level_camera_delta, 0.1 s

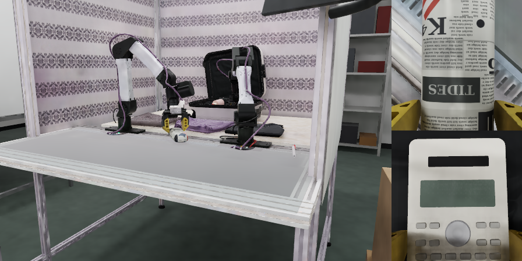R 240 258 1799, 12 88 45, 95 3 -31, 80. L -88 278 1381, 11 89 -44, -96 -1 -27, 60. Camera 312, 0 20 98, 100 0 0

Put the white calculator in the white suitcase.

R510521506501505496494 L500500500500500500494
